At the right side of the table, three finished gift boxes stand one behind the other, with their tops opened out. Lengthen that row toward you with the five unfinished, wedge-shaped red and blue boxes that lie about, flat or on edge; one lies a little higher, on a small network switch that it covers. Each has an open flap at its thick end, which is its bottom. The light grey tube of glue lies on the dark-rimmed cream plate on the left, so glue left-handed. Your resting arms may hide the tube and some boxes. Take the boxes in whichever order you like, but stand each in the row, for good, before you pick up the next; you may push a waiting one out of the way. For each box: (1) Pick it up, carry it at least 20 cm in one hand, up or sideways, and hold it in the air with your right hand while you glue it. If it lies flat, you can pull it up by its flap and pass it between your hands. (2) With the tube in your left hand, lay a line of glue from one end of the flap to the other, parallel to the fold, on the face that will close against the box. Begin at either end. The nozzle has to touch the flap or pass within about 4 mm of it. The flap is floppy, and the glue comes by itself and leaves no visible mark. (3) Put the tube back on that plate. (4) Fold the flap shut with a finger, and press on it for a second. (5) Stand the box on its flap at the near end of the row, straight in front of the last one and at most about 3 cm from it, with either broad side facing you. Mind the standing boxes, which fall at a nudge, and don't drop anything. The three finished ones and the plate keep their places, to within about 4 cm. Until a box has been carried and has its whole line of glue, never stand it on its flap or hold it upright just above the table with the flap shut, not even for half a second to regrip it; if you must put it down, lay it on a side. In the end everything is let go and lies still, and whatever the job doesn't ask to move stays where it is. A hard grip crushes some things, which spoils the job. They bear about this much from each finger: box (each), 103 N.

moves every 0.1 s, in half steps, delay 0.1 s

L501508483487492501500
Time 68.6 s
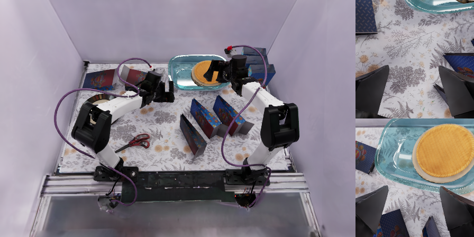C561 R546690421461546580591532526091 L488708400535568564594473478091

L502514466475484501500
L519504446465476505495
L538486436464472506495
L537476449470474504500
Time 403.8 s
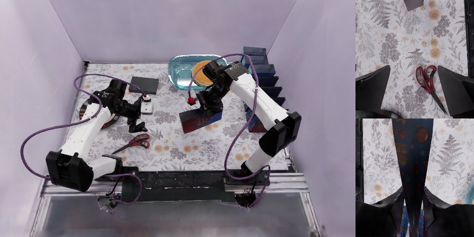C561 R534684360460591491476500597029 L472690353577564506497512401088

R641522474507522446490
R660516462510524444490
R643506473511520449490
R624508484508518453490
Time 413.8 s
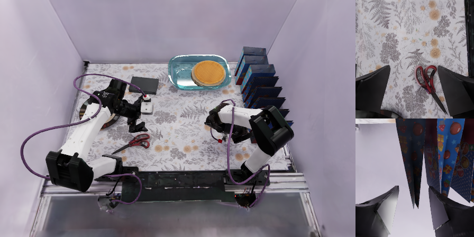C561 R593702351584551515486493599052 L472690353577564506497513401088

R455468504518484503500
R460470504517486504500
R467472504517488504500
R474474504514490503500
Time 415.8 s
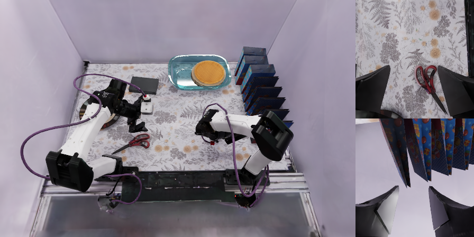C561 R582696352579550537469481593052 L472690353577564506497513401088

hold
hold
hold
hold
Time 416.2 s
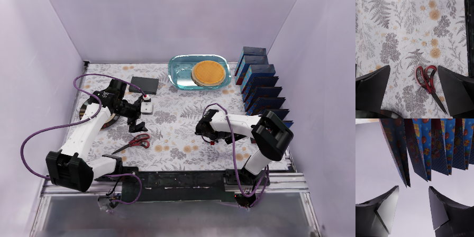C561 R582696352579550537469481593052 L472690353577564506497513401088

hold
hold
hold
hold
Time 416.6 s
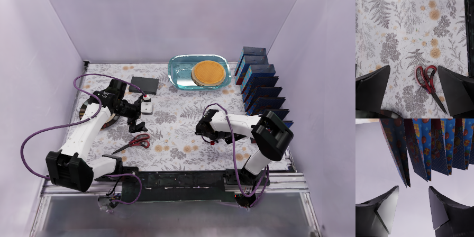C561 R582696352579550537469481593052 L472690353577564506497513401088

hold
hold
hold
hold
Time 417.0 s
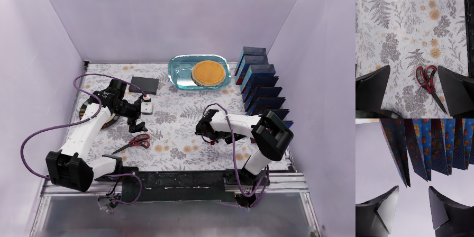C561 R582696352579550537469481593052 L472690353577564506497513401088

done
